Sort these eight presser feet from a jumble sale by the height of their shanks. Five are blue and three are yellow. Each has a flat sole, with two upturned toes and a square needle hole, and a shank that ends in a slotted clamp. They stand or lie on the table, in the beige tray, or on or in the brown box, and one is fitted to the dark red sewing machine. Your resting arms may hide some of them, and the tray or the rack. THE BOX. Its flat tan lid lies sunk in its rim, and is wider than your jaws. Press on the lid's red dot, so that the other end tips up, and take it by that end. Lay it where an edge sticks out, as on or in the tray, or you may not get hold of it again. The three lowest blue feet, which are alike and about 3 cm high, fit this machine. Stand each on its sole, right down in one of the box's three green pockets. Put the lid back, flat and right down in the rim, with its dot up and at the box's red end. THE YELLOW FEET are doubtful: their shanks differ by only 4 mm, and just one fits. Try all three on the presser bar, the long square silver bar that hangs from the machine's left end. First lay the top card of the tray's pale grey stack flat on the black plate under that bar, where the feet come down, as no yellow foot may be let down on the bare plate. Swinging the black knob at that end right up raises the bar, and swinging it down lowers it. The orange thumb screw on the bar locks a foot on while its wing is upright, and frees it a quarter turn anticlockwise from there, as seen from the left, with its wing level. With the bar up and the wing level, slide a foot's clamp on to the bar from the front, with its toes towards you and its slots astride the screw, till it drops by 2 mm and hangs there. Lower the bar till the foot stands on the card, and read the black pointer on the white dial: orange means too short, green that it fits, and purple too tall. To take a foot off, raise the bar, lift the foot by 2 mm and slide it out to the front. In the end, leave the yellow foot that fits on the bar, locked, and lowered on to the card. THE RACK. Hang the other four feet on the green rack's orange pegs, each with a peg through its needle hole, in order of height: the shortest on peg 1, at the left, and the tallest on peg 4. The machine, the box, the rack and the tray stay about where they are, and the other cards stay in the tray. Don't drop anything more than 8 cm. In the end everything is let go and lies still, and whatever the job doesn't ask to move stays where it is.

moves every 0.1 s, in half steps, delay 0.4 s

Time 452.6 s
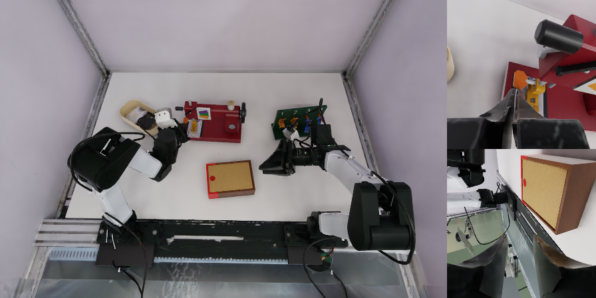C562 R532689331410539518540591503030 L460701385507518598595467499000

hold
hold
hold
hold
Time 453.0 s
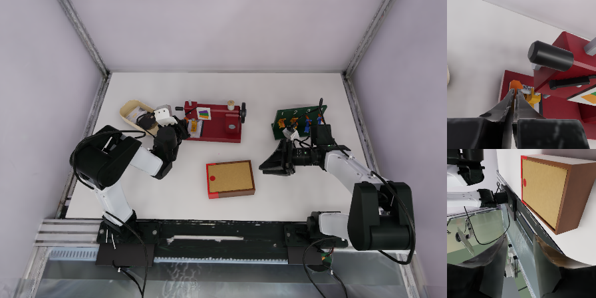C562 R532689331410539518540591503030 L461699388508515599594465498000

hold
L498506500
L500508500
L500512500502502500500
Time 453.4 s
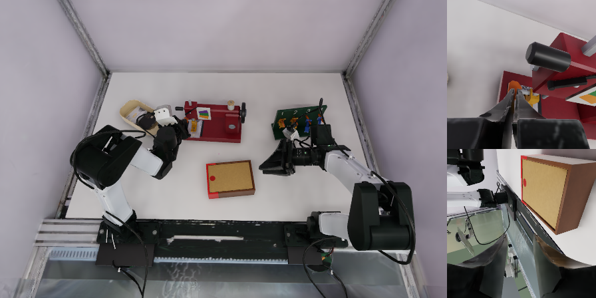C562 R532689331410539518540591503030 L461699388508514599594465497000

L500512500
L500510500
L500510498504502499500
L499512496
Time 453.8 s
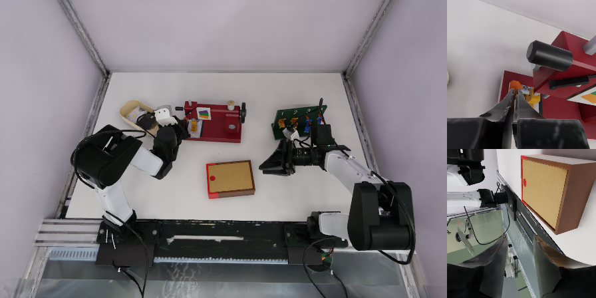C562 R532689331410539518540591503030 L461700388508514599594466497000

L499516494
L499516492
L497516492
L497516490
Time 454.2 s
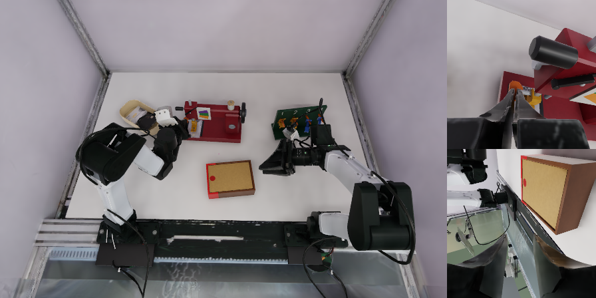C562 R532689331410539518540591503030 L461700389509511599594465495000

L497516490
L497516490
L497516490
L497516490
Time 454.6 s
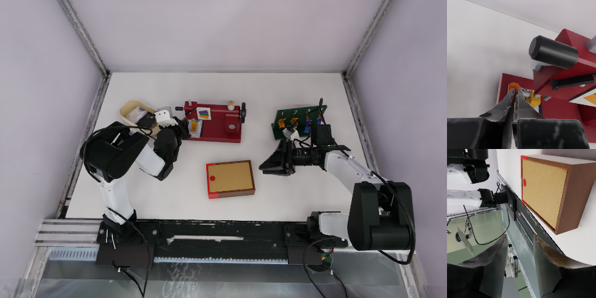C562 R532689331410539518540591503030 L462700389509510599593464495000

L497516490
L497518494
L498518500
L499518504
L499518506
L501516510
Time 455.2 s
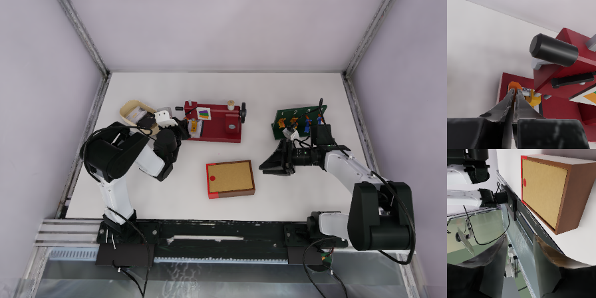C562 R532689331410539518540591503030 L461700389510509599593464494000

L500514514
L500510514
L500506514
L500500512
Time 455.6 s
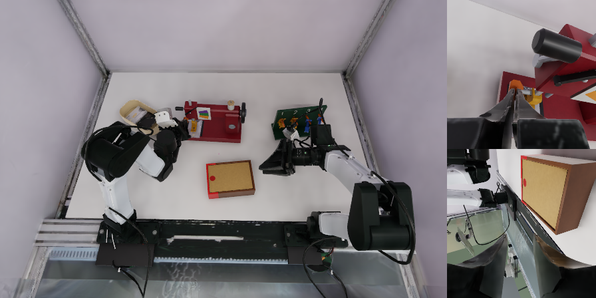C562 R532689331410539518540591503030 L461702389510510599593464494000

L500498512
L500498512
L501496508
L499494506
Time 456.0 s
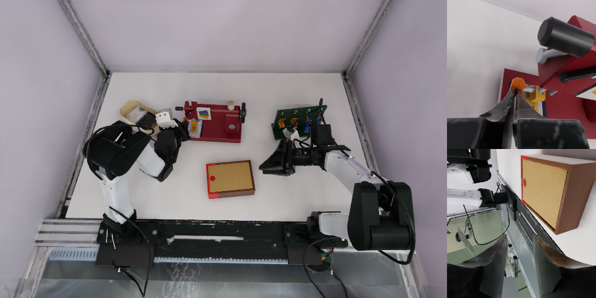C562 R532689331410539518540591503030 L461703389510512599593465494000

L501494506
L501494506
L499494506
L501494506
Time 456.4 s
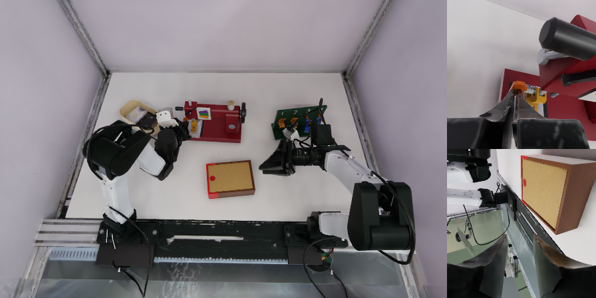C562 R532689331410539518540591503030 L461704389510513599594465495000

L501494506
L501494506
L501494506
L501494506
L502494498
L503494490
L504492484498500500500
L503494478
L502492470494500499500
L503484464496500497500
L501478460494500497500
L499482460492500497500
L501490460490500497500
L499496460490500497500
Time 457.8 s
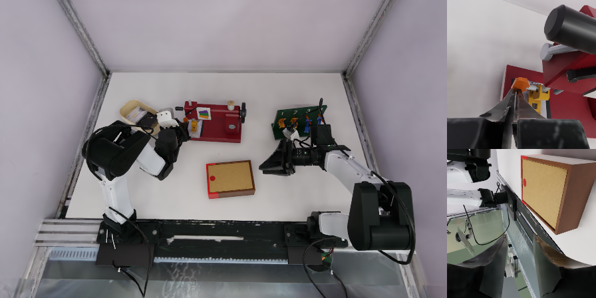C562 R532689331410539518540591503030 L461705389510516598594467496000

L500500458488500496500
L500500458490500497500
L501498466493500495500
L502500472497498496500
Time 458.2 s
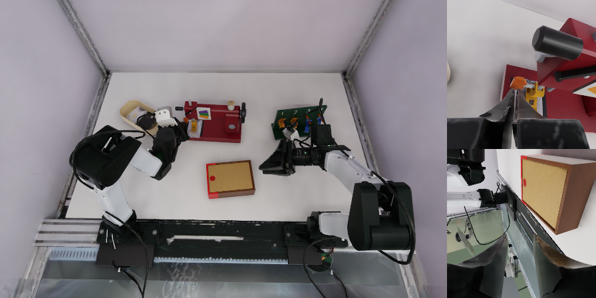C562 R532689331410539518540591503030 L461702386510519598595468497000

L501502476
L501500478
L501498478
L501496480501500494500
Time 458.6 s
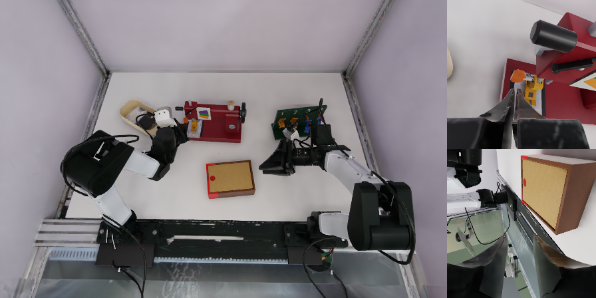C562 R532689331410539518540591503030 L460701384510523597595468498000

L502492484503500494500
L503488492503500494500
L502490498
L500494500
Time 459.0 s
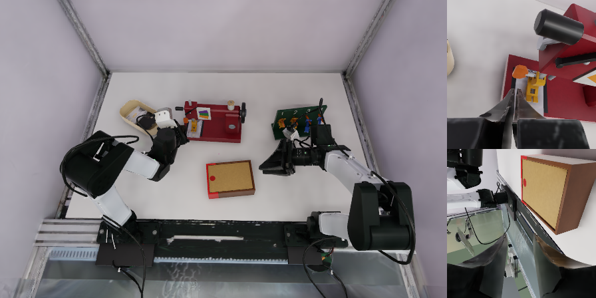C562 R532689331410539518540591503030 L460703382510525596595468499000

hold
hold
hold
hold
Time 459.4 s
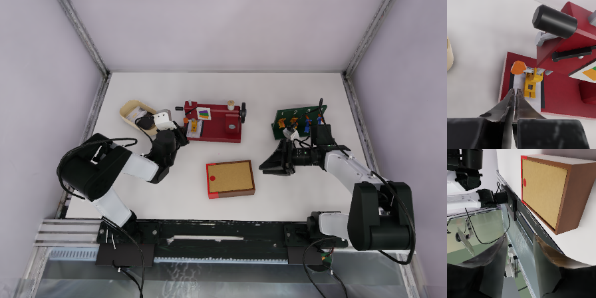C562 R532689331410539518540591503030 L461702381510524597594466499000

L497492494502502512514
L494488485505504525506
L489482478507508539507
L486484472505510551500
L481490473502510561505
L479496473501508567500
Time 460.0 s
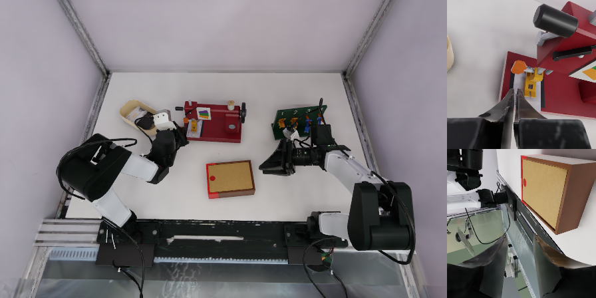C562 R532689331410539518540591503030 L460701380510523597595467498009

L479502475499508568506
L477508475499508570500
L479506479496508572506
L478502481498508572500
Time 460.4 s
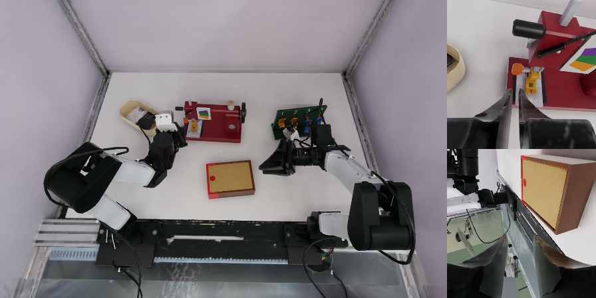C562 R532689331410539518540591503030 L460694377511518598599487492008

L482500485498508572506
L484498488499508570500
L485498492499508570506
L487494494501510571500
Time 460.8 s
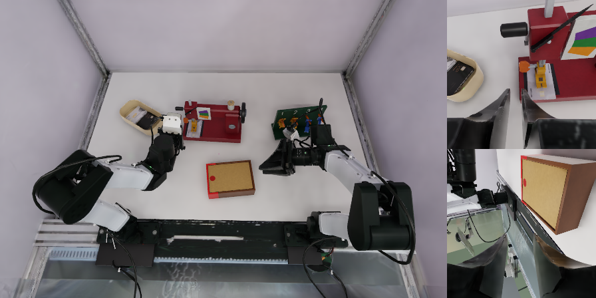C562 R532689331410539518540591503030 L458692374510519598598515488014

L490490499501510569506
L492484503503510569500
L495482507503510569505
L498478512505510567500
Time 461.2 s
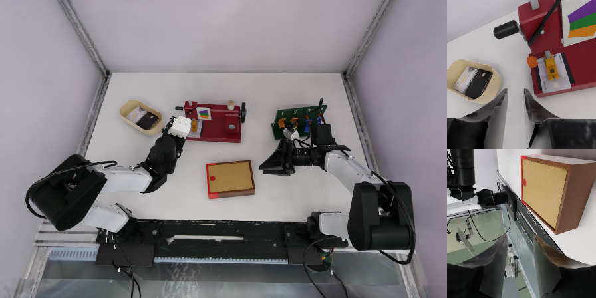C562 R532689331410539518540591503030 L456691372509520598589542484020

L502472516505510565500
L507470521505510565500
L507470525505510565500
L506476527503510567500
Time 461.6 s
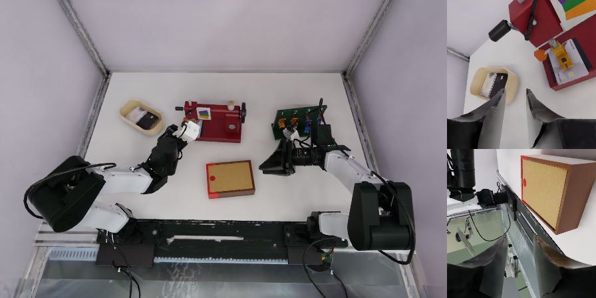C562 R532689331410539518540591503030 L455690371508520598572567480025

L508482529503510569500
L510482534503510569500
L513482536503510567500
L515476538503512565500
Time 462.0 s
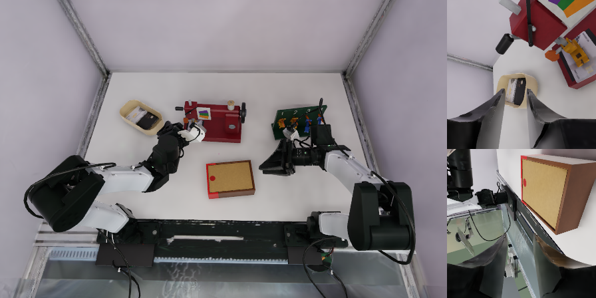C562 R532689331410539518540591503030 L455685373507518598551584481025

L515476538504512561500
L515478540505510555500
L510488532503506541500
L509494525500506526500
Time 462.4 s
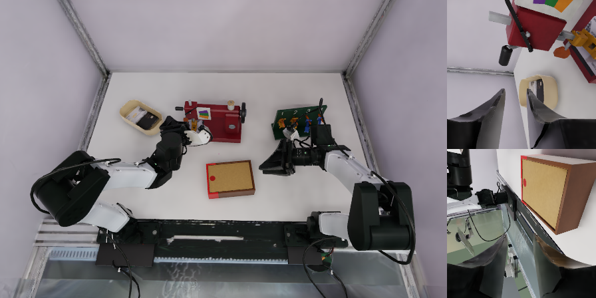C562 R532689331410539518540591503030 L456682377507518598523595481025

L507492519500504514500
L508492517501504508500
L508492517501502506500
L508494517
